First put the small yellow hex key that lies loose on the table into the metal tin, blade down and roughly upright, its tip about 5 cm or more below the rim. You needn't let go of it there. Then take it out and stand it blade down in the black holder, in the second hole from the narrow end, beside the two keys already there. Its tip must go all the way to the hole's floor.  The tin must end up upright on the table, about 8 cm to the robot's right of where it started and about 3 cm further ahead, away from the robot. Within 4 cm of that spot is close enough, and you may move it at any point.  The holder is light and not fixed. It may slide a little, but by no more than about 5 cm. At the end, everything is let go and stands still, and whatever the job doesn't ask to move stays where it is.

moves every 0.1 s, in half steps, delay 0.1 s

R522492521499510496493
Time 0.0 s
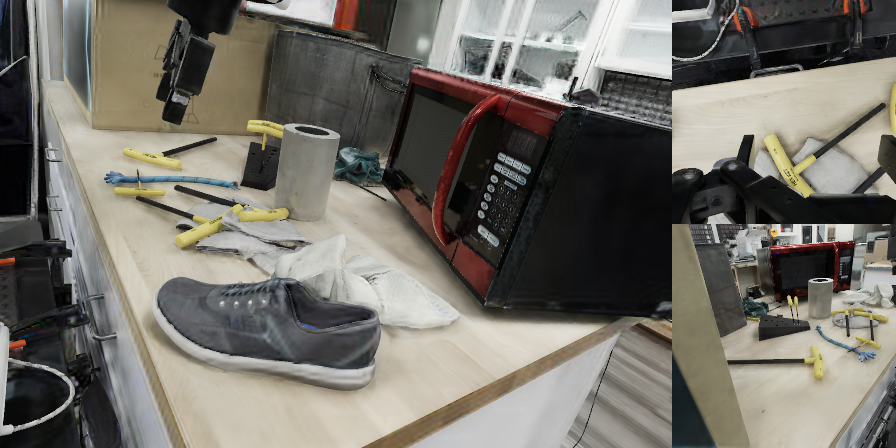C522 R449534390473596494458493590084e362430349

R541486542499518492493
R556480556498524488495
R568476570498530488494
R575476577498532488493
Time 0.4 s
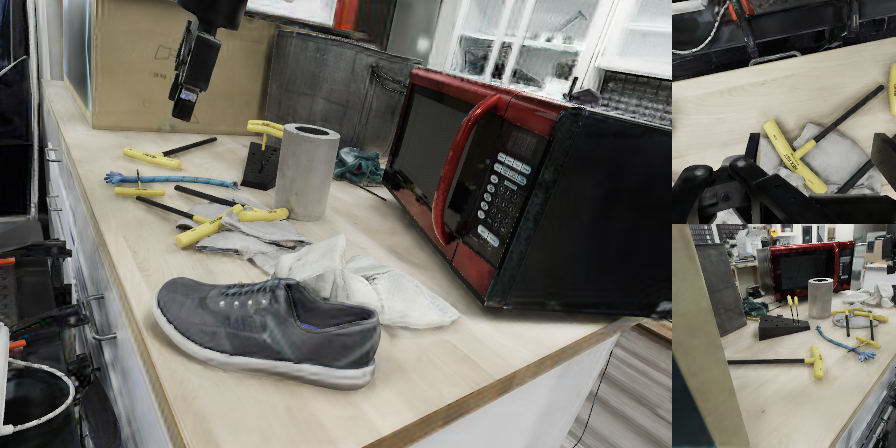C522 R453532394477597495464496593076e363430350

R573478575500532490494
R577480577500532490493
R580482578500532490493
R575484575498530490494
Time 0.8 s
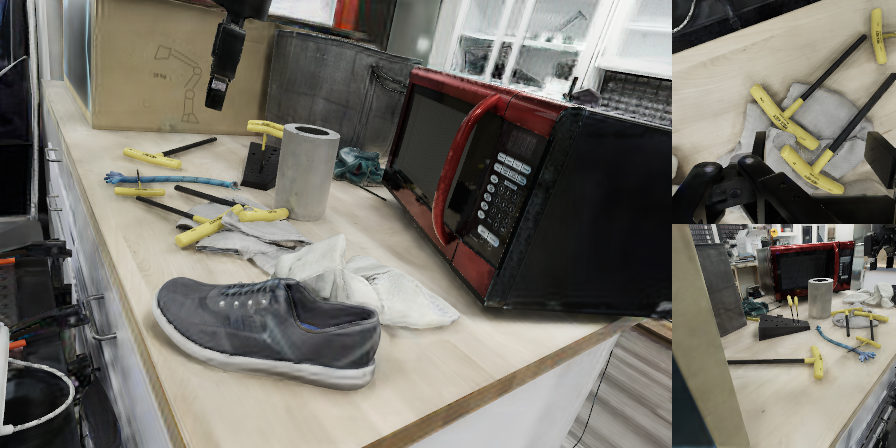C522 R462529403483599498477498597066e369429354

R578488579498530490495
R578490580500532490494
R575492577501530492494
R577496577501530492494
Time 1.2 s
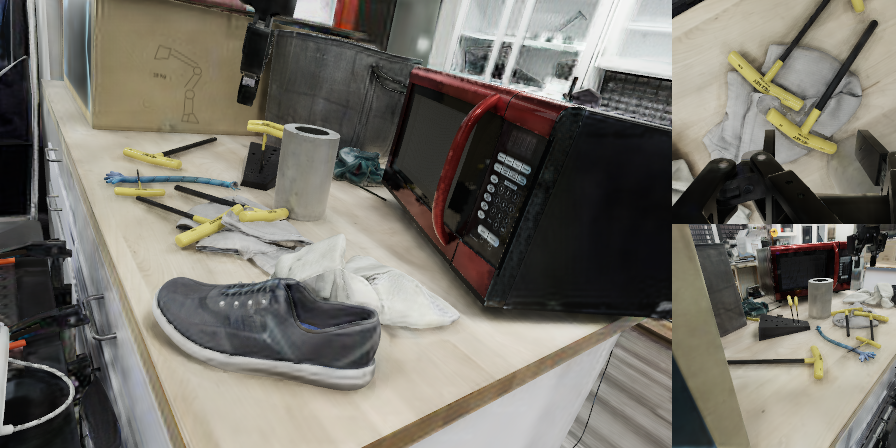C522 R472527412490599498491501600057e375429359

R577498577501528492494
R575500575501526492500
R558500557499520494500
R553500550499518494495
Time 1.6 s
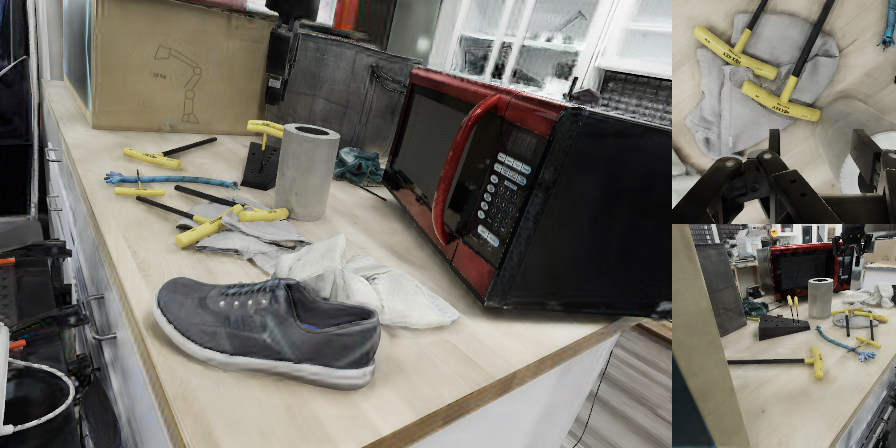C522 R481527422494600500503501600051e382429364

R548500543499516494495
R547498537499514494495
R542498534499512494500
R539498528497512494500
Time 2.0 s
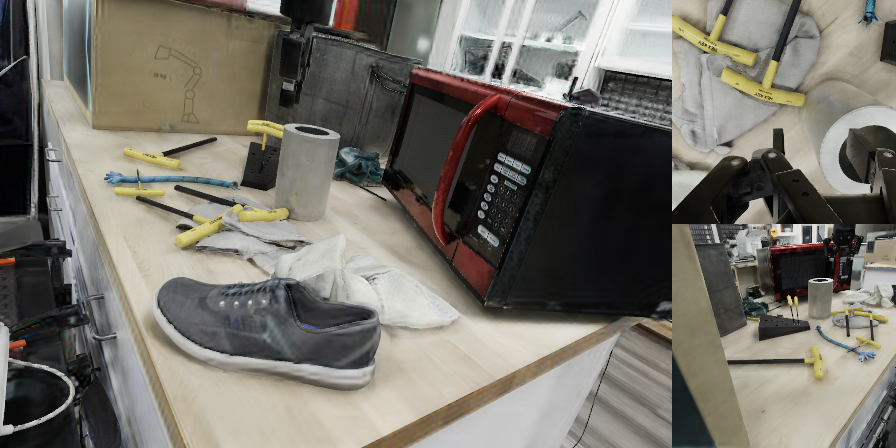C522 R486527427496600500510500599046e387430368

R534498525497510496500
R532498523497508496500
R532498521497508494500
R532498519497508494500
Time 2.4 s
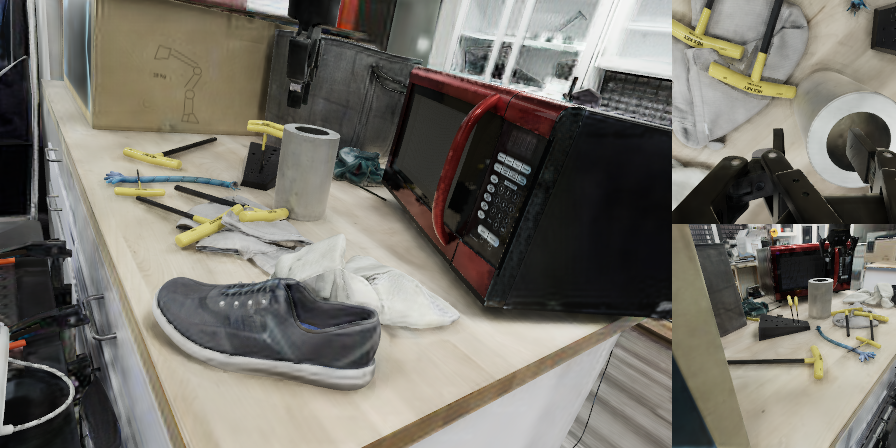C522 R488527430497600501514500599046e390431369

R529498518497506494500
R524498512497504496500
R520496509497504496500
R517496507
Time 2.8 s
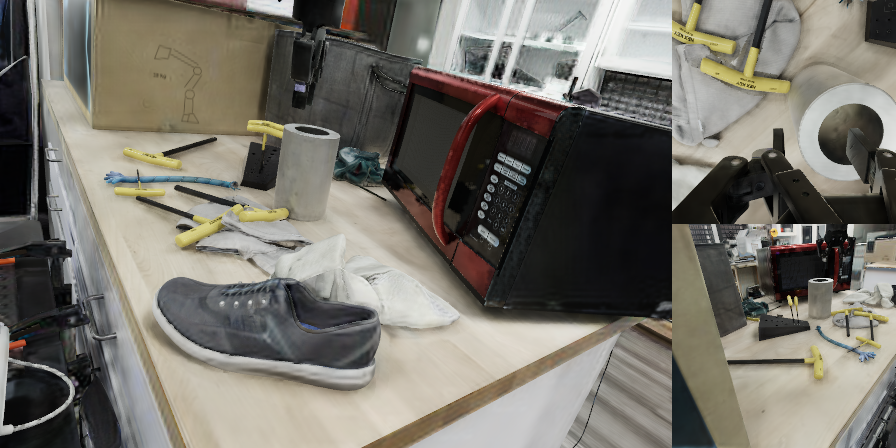C522 R490528432498600501516499599046e391432370

R517496505
R515496506
R513498504
R509500503
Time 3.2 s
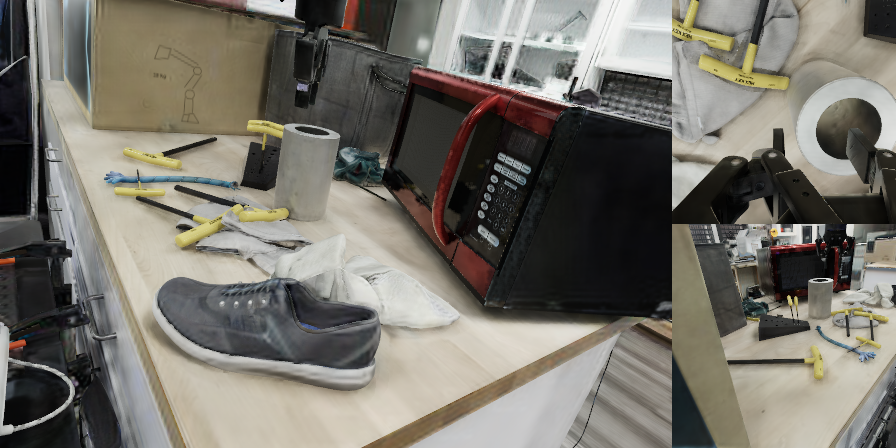C522 R491527432499600500517500599046e392432371

R506500501
hold
hold
hold
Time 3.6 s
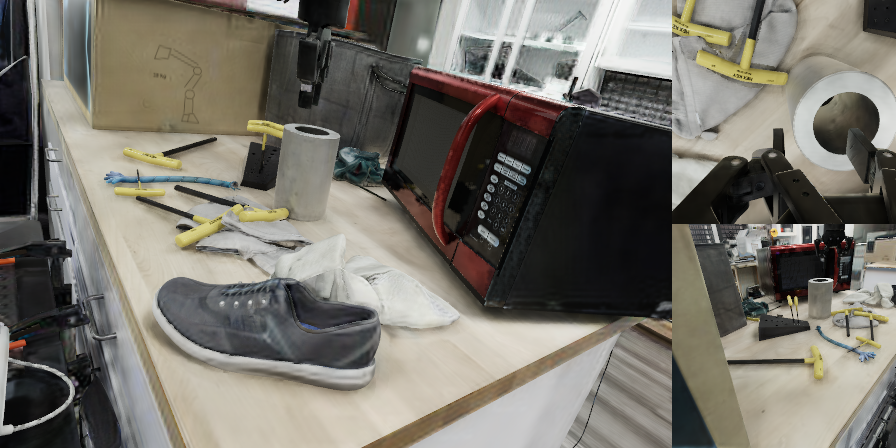C522 R493527433500600500517500598046e393432372

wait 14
R504530497
R507556495
R508558497
R510570500
R511568502
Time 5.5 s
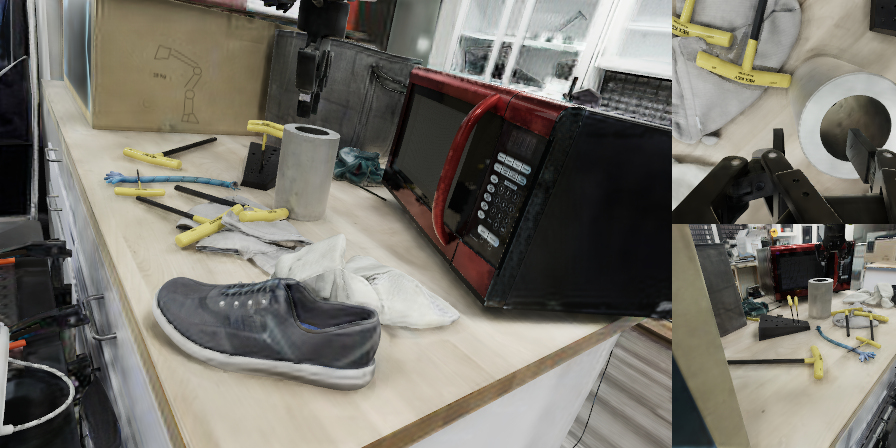C522 R493532432499600499518501598046e394433372

R509566503
R509550503
R506542501
R506536501
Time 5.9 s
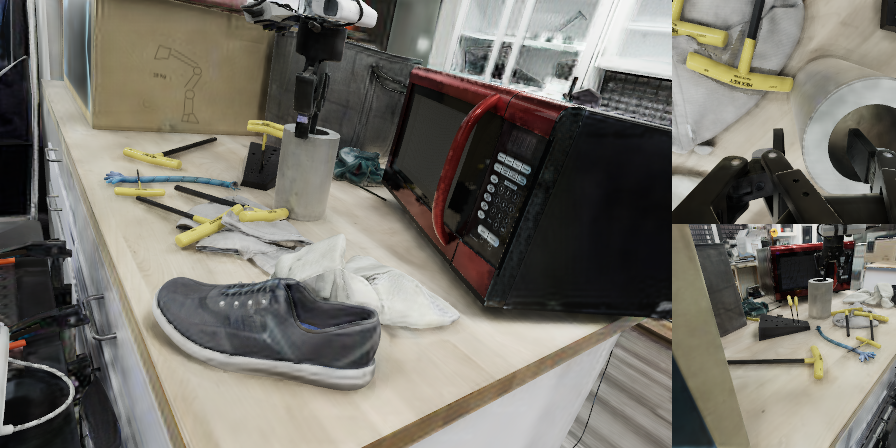C522 R493540432498600499518501598046e396434374

R506534501
R506534501
R506534501
R506532501
